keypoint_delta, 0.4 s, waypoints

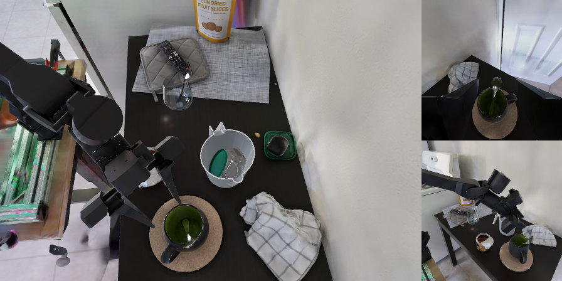R -81 460 102, 60 54 -59, -73 7 -67, 53. Camera 714, 0 89 45, 100 0 0

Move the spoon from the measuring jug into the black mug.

done
